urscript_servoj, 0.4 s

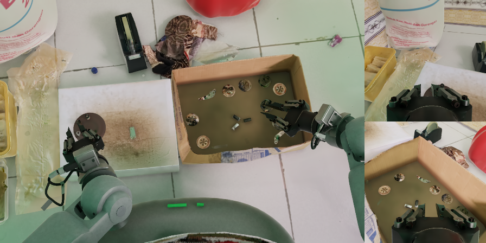R joints -61 62 22 77 -13 -5 -53, 452 -198 114, 41 59 -70, 87 -49 10, 22. L joints 75 -59 5 -107 -50 6 -68, 378 285 177, 64 42 -64, 48 -87 -9, 21. Camera 114 15 1253, 26 1 -97, 2 -100 0
servoj([-1.0579, 1.0821, 0.3925, 1.3491, -0.2279, -0.0895, -0.9226]) # right
rq_move(198) # right
servoj([1.3032, -1.0323, 0.0825, -1.8618, -0.8762, 0.1086, -1.1859]) # left
rq_move(200) # left

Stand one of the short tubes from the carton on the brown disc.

servoj([-0.9137, 1.0695, 0.2746, 1.1912, -0.3035, 0.0277, -1.0163]) # right
rq_move(199) # right
servoj([1.3225, -1.0311, -0.0357, -1.9316, -0.9069, 0.1949, -1.2454]) # left
rq_move(16) # left
